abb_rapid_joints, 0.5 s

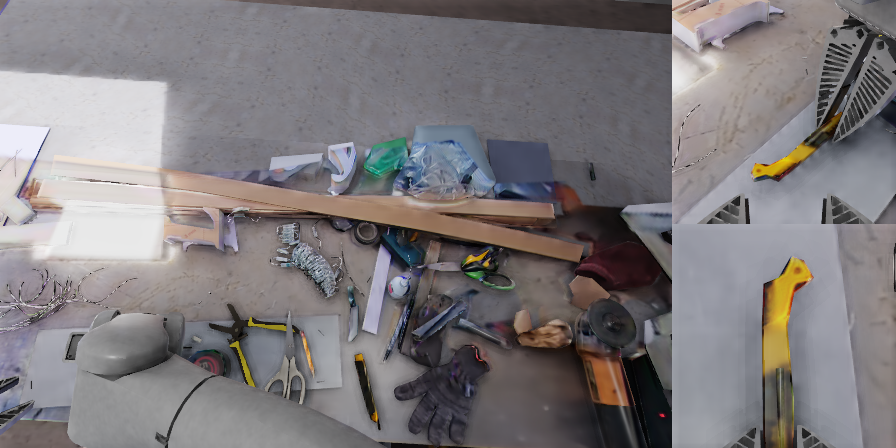R joints 4 12 -108 -60 72 -48 26, 448 271 32, 0 38 -93, 100 -1 0, 15. L joints 154 62 -69 -115 -42 32 -58, 380 410 154, 48 -47 -74, -70 -72 0, 38. Camera 436 -53 706, 38 -4 -92, -1 -100 4
T_ROB_R: MoveAbsJ [4.0,11.9,-107.7,-60.5,71.9,-48.0,26.2], vmax, fine, tool0;
T_ROB_R: g_MoveTo 14.5;
T_ROB_L: MoveAbsJ [153.7,62.5,-68.9,-115.0,-41.6,32.3,-57.8], vmax, fine, tool0;
T_ROB_L: g_MoveTo 37.9;

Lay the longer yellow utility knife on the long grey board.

T_ROB_R: MoveAbsJ [3.6,11.2,-107.7,-61.3,71.7,-48.0,25.7], vmax, fine, tool0;
T_ROB_R: g_MoveTo 26.3;
T_ROB_L: g_MoveTo 37.7;
